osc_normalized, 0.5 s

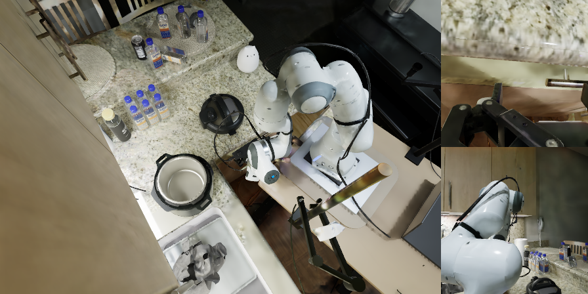R 307 224 170, 63 -29 -72, -24 -96 17, 88. Camera 22 690 1454, 28 -28 -92, -72 -69 0

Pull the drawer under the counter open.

[0.006, 0.000, -0.001, 0.000, 0.000, 0.000, -0.97]
